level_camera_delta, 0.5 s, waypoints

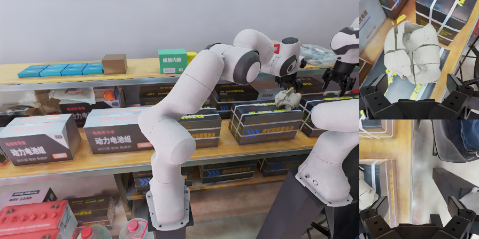R 753 420 850, 2 100 1, 16 1 -99, 85. L 629 480 1006, 39 88 28, 59 0 -81, 85. Camera 837, 0 57 82, 100 0 0

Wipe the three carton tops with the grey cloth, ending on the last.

done
